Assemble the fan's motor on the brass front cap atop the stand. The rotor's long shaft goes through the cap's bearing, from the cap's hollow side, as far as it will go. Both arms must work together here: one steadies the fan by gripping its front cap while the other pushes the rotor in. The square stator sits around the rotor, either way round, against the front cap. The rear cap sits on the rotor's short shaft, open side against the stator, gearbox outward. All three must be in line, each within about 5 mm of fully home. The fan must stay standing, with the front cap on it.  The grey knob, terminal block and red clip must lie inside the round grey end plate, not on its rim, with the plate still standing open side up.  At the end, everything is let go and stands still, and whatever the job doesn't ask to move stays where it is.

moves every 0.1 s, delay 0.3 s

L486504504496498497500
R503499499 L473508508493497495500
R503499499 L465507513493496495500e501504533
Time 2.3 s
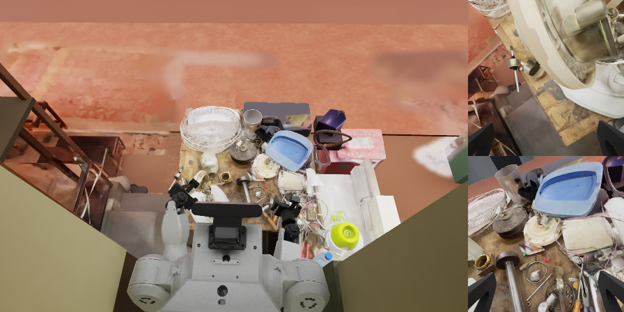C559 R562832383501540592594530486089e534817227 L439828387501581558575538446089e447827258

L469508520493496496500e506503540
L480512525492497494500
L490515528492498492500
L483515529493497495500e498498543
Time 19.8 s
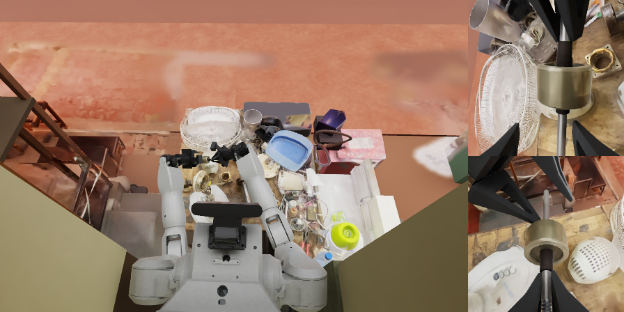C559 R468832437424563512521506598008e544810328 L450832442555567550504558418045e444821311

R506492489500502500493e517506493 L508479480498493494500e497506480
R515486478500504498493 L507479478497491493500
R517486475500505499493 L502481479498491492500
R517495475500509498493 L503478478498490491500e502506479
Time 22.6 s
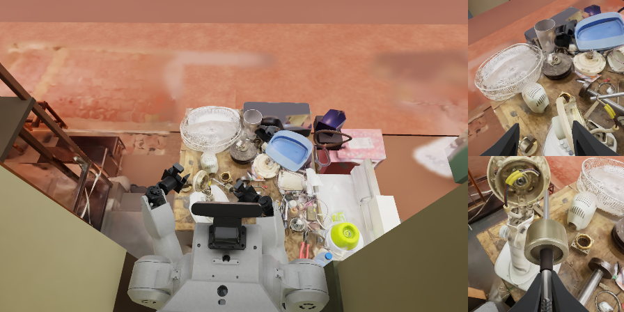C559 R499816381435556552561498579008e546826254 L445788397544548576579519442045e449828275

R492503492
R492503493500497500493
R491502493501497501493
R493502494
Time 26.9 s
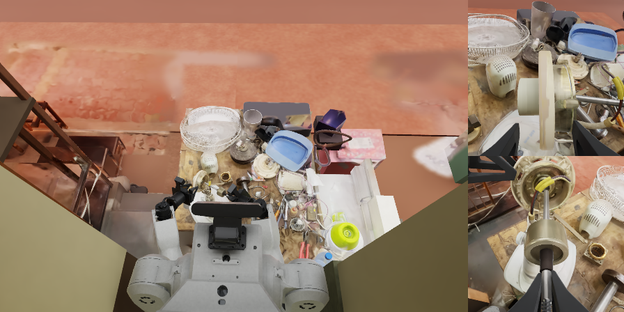C559 R490818379431553549556497582008e544826252 L450819394548543576588479457046e453825252

R501502501 L500502499499500500489
R501502501 L500501499500500500493
R501502501 L500502499500500500493
L501501499500500500493
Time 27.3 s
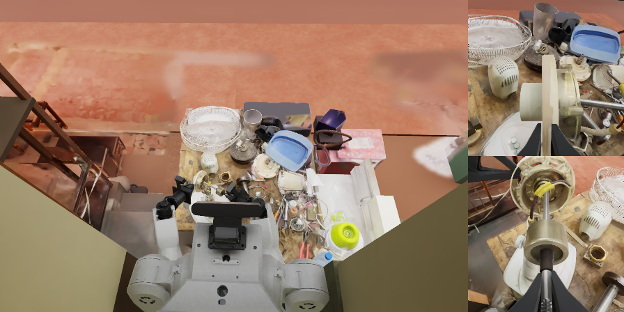C559 R490818380431553550557497582008e544826252 L450819395547544577588480457008e451825252

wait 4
R498499502
R496499503
R496499503
R495499502
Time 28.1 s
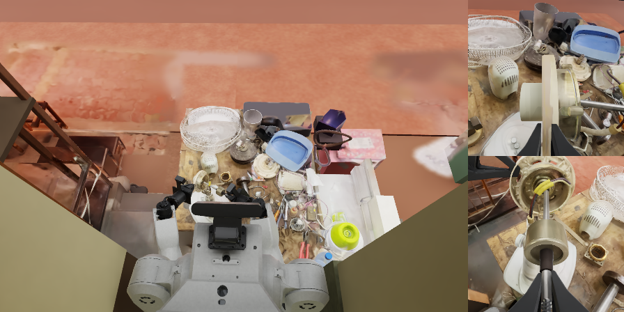C559 R490818380431554549557497582008e544826253 L450819395547544577588480457008e451825252

R495499502
R495500502
R495500502
R495500502
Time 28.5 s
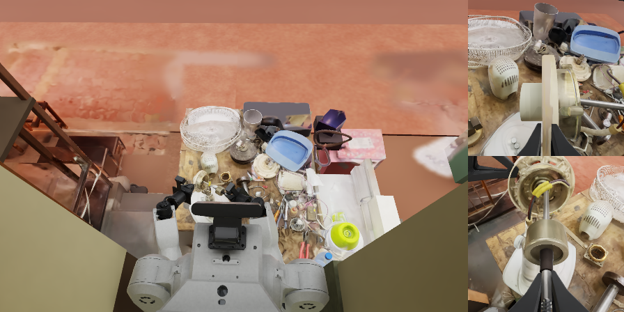C559 R489818381432554549557497582008e544826254 L450819395547543577588480457008e451825252

R496499501
R500500500
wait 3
R497499499
R496497499
R495496497
R493495495
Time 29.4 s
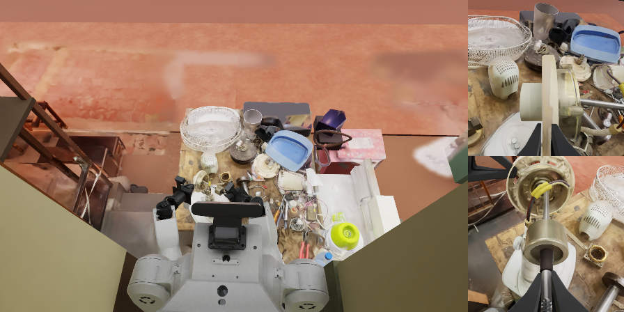C559 R488819382432554550557497582008e543826254 L450819395547543577588480457008e451825252

R494496496e508501503 Le499500501
R494495495
R493494494
R494495496e506501503 Le499500501
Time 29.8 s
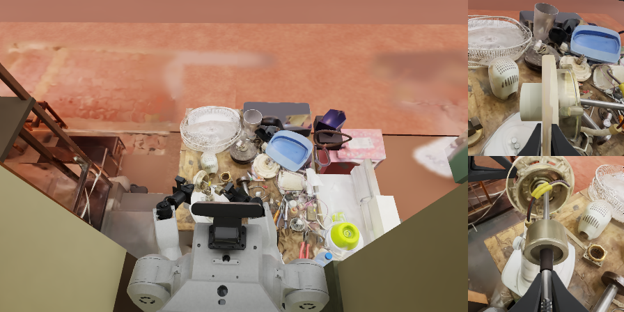C559 R488818381433554550558497581008e544826254 L450819395547543577588480457008e451825252

R494495496
R494495495
R496495498499495501493
R497496501499493501493
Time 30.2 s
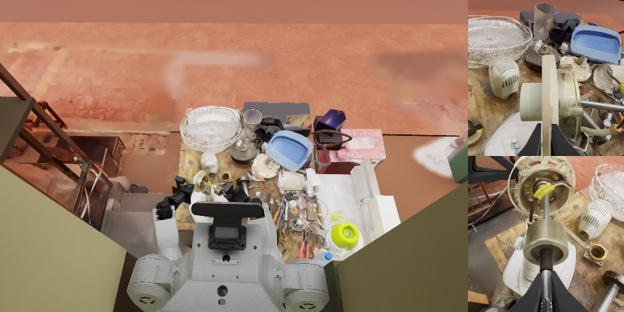C559 R487818381433554551559496581008e547826254 L450819395547543577588480457008e451825252

R498497504499492502493e502502516
R498499503499495501493e497501509
R497500502499496501493
R497500504499496501493
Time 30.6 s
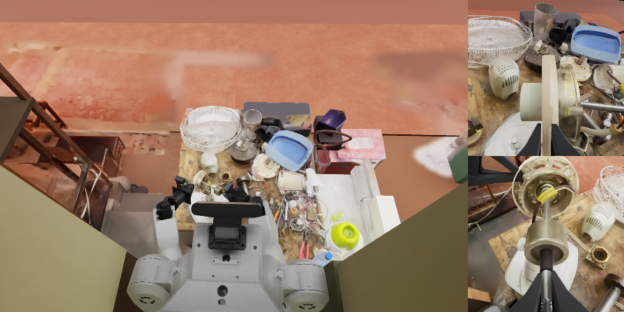C559 R488817382430554546553497585008e549827257 L450819395547543577588480457008e451825252

R498501505499495501493
R498501505499494501493
R499500503499496501493
Re497500503
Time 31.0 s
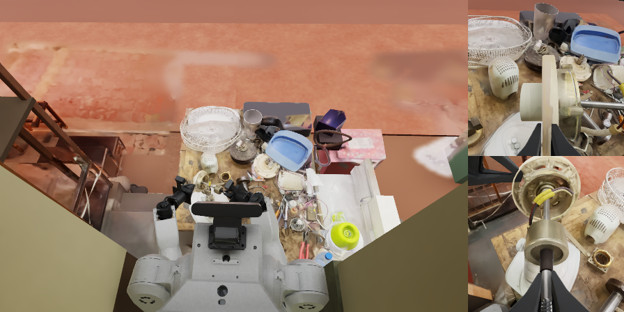C559 R487818384428554542550499587008e549827261 L450819395547543577588480457008e451825252

Re496500499
R498500498
R498501498
R498500498
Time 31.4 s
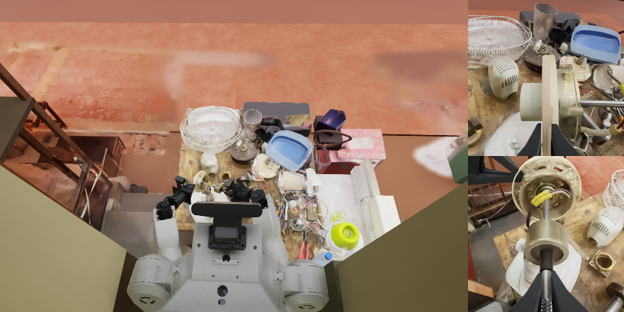C559 R488818385426554540547499588008e550827264 L450819395547543577588480457008e451825252

R498500499
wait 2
R498501501
R497502504500498500493
R496503506
R496503507
R497503506
R496503505
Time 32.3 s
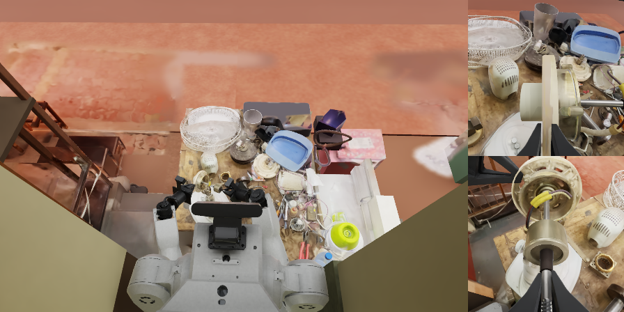C559 R487818386425554539546500589008e549827265 L450819395547543577588480457008e451825252

R495502505
R495502505
R494502505
R494502505
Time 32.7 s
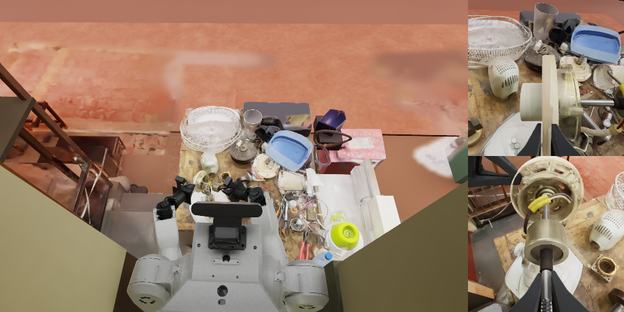C559 R485819387425554538545500589008e548827267 L450819395547543577588480457008e451825252

R494502505
R494502505
R494502506
R494502506
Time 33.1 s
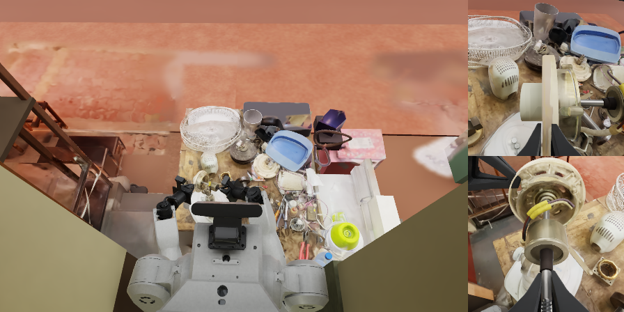C559 R482820388425554538545500589008e546827268 L450819395547543577588480457008e451825252

R494502505
R494502505
R494502505
R494502505
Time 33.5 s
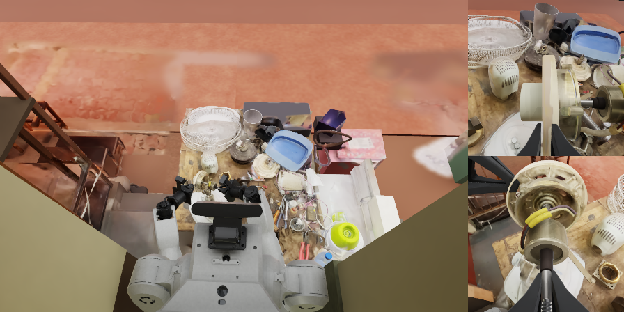C559 R479821390425554538545500589008e545827270 L450819395547543577588480457008e451825252

R494501505
R494501505e502500507
R494502505e503500508
R495502505
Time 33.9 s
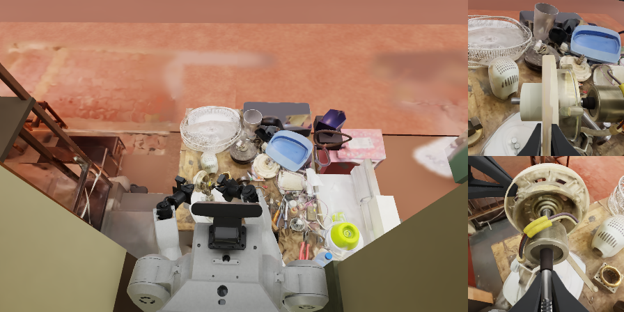C559 R477821391425554538545500589008e543827271 L450819395547543577588480457008e451825252

R495501505
R494501505
R495501504
R495501504
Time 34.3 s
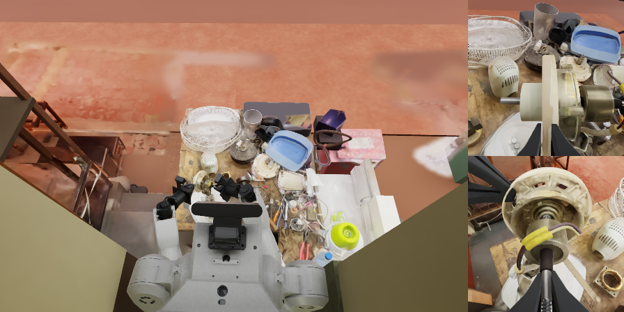C559 R474822392425554538545500589008e543827273 L450819395547543577588480457008e451825252

R495502505
R496501504e504500507
R497501503e506500506
R497501503
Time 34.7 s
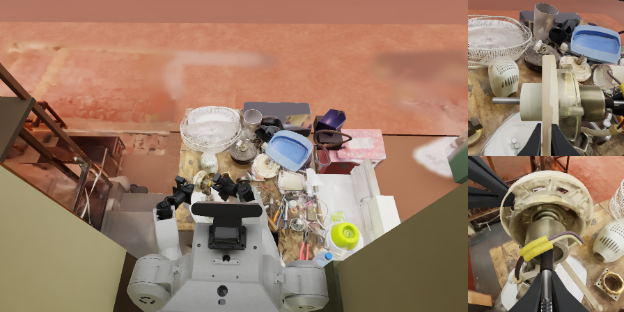C559 R472822393425554538545500589008e542827274 L450819395547543577588480457008e451825252

R498501504
R498500503
R500500500
R500500500500500500493
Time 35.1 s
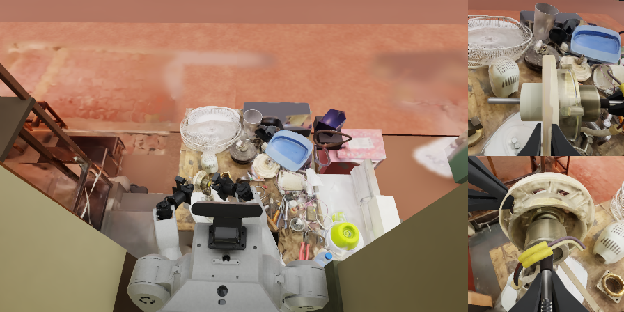C559 R471822394425554538545500589008e543827275 L450819395547543577588480457008e451825252

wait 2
R500502501500500500540
R500501501500500500540
R501502502500501499540
R504504503500501498523
R503503502500501499510
R503502501
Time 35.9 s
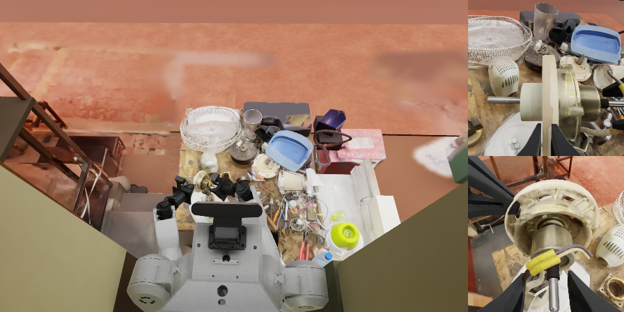C559 R470822393423553537544501590050e543827275 L450819395547543577588480457008e451825252

hold
hold
hold
R511506501500500500528
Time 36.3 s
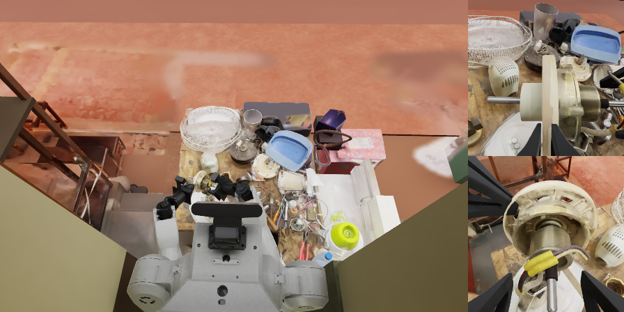C559 R470821394424553537544500590059e543827275 L450819395547543577588480457008e451825252

R521511502500500500528
R527521506500502500516
R528528508499504499500
R523530507499504500500
R514520503
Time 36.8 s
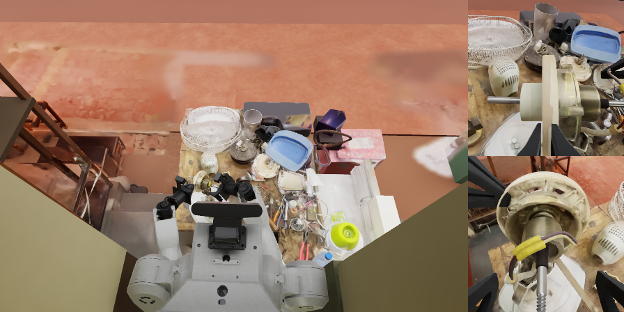C559 R477824395425553539546499589087e545827274 L450819395547543577588480457008e451825252

R510521505499503500500
R512526510500506500500
R514532513500507500500e505500496
R510524507499505501500e508500498
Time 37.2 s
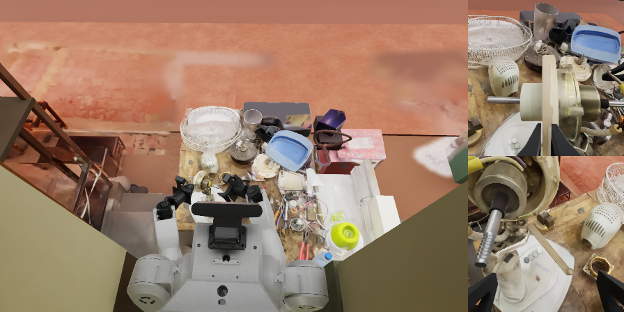C559 R484833398427553543550499586087e547828271 L450819395547543577588480457008e451825252

R508524508499504500500
R508528513500505500500
R506530516500506500500
R503523510499504501500
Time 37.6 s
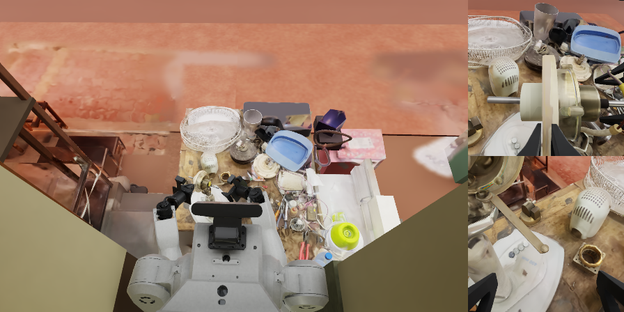C559 R490843403432554549558498582087e547828271 L450819395547543577588480457008e451825252

R501520511500504501500e502500506
R501525517501506501500e501500509
R504527521501506500500
R502523512499504500500
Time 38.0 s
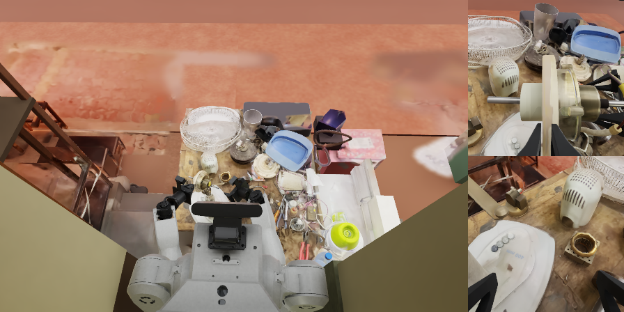C559 R492854408435554554564499577087e546827272 L450819395547543577588480457008e451825252

R497516510500504501500
R496514511500504501500e501500509
R495513510500503501500e504500510
R499512509
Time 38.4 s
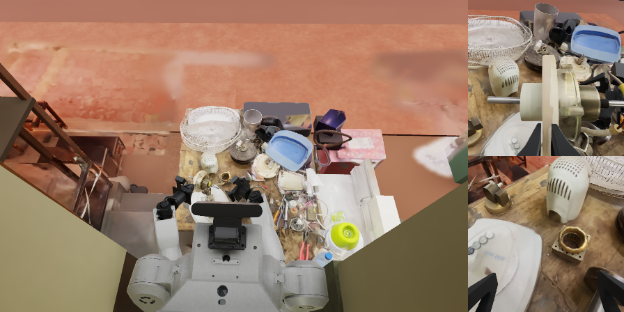C559 R494864414440554559569497572087e545827275 L450819395547543577588480457008e451825252

R501510507500502500500
R501508506
R500506505e506500506
R497505505500501501500e508500506
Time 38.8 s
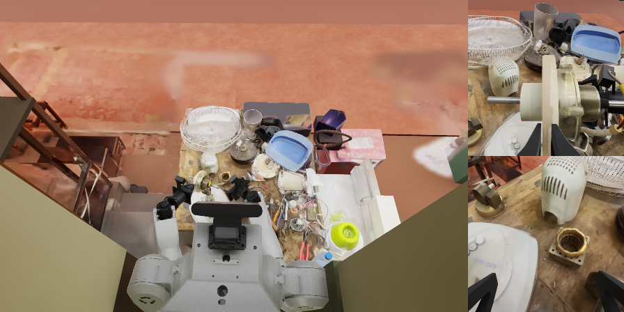C559 R492868417442554561572497570087e545827278 L450819395547543577588480457008e451825252

R499505506501501500500
R502507505501502500500
R501505502
R500502501e506500503
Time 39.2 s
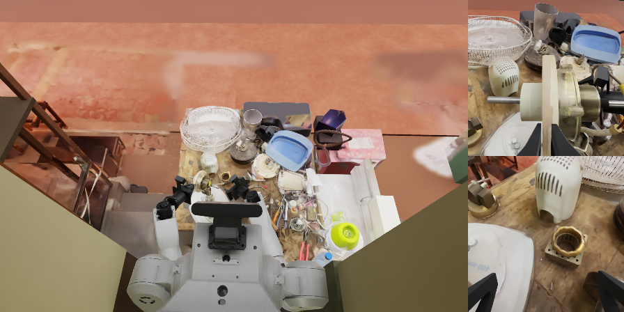C559 R492870419443553563573498568087e546827280 L450819395547543577588480457008e451825252

Re506500502
hold
hold
hold
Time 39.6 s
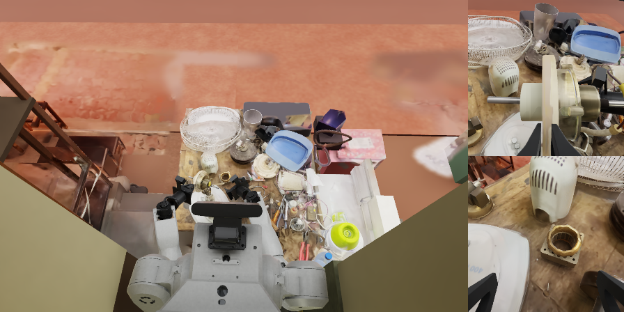C559 R492871420444552564574497567087e547827280 L450819395547543577588480457008e451825252

R499501501e501500502
R497501506499503501500e499499506
R493501513497506502500e497499512
R488501519496508502500e496497519
R484501523495509503500e494496524
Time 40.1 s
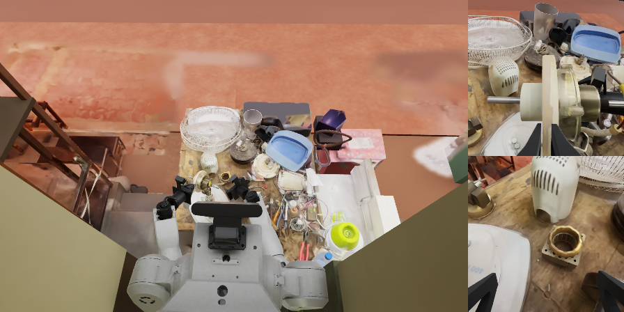C559 R492872421445552565575498566087e547827282 L450819395547543577588480457008e451825252

R484502526494511503500e492495528
R484505526493513501500e491494530
R483508524491513500500e490492532
R484510521490512499500e489491534
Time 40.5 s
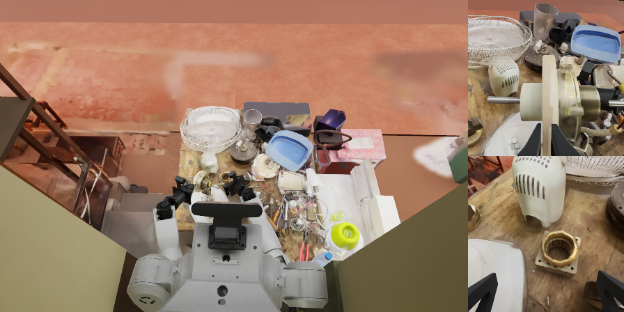C559 R489874429452556568584505554087e546826290 L450819395547543577588480457008e451825252

R488511520489512497500e489489535
R491511517489511495500e490488534
R494511513489510493500e490487533
R496509510489509493500e491487530
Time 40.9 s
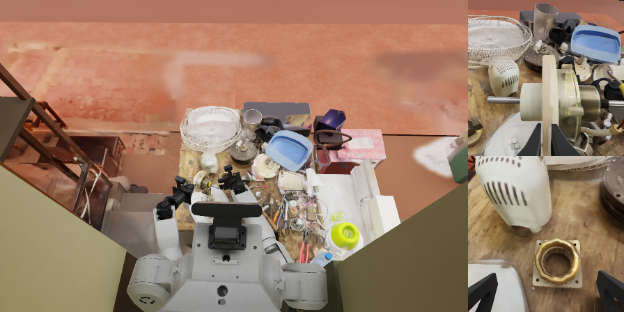C559 R484880437467566567593510536087e543822302 L450819395547543577588480457008e451825252

R498508507490507493500e491487528
R500506506492506493500e493488524
R502504504493505493500e494490520
R501502503494503495500e495492515
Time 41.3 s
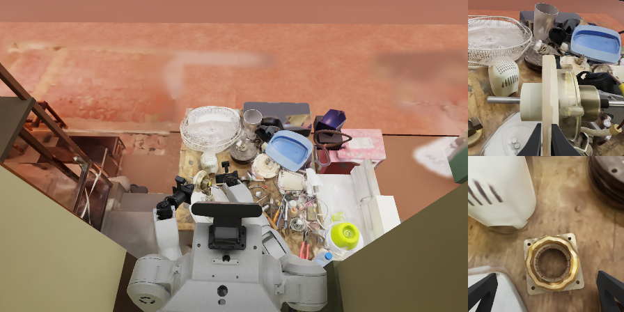C559 R484885440483579559598505521087e540818313 L450819395547543577588480457008e451825252

R499500502497501497500e496495509
R498499501e498498504
R498499499
R498500498
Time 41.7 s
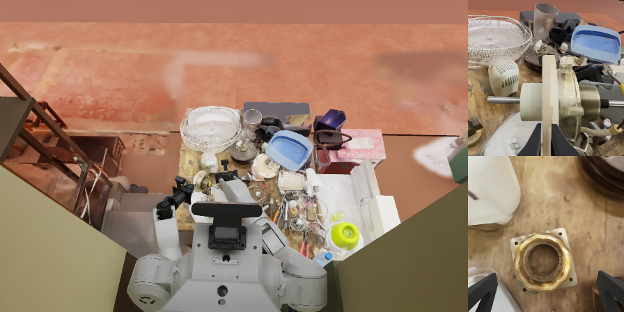C559 R485887442492584553599499516087e539815319 L450819395547543577588480457008e451825252

R497501498
R498501498
R498500499
hold
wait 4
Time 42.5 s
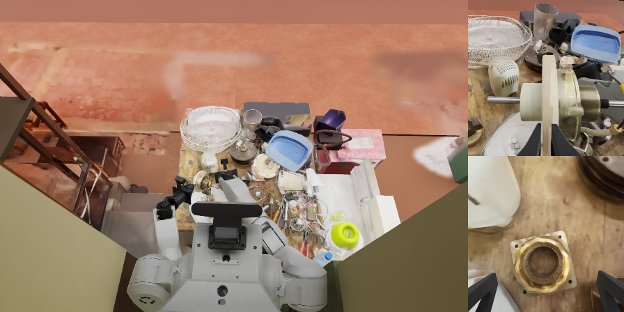C559 R485886442492584553599499516087e538814321 L450819395547543577588480457008e451825252

R497514505
R495528511
R495524510
R498509508
R498504506
R499508504e500494510
